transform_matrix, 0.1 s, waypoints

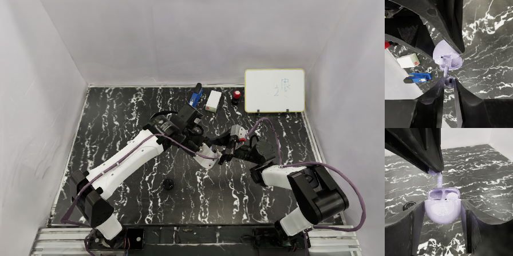R 290 -35 193, 25 96 12, 97 -26 1, 50. L 281 6 230, 15 -52 -84, -68 57 -47, 13. Camera -123 31 975, 53 -1 -84, -1 -100 0
right matrix: -0.039 0.966 0.254 0.290 -0.111 -0.257 0.960 -0.035 0.993 0.009 0.117 0.193; gripper: 0.050
left matrix: -0.721 -0.678 0.146 0.281 -0.639 0.568 -0.519 0.006 0.268 -0.467 -0.842 0.230; gripper: 0.013

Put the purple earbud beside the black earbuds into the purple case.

right matrix: -0.035 0.968 0.248 0.291 -0.111 -0.251 0.962 -0.035 0.993 0.006 0.117 0.193; gripper: 0.038
left matrix: -0.714 -0.688 0.129 0.275 -0.623 0.541 -0.564 -0.003 0.318 -0.484 -0.815 0.221; gripper: 0.009
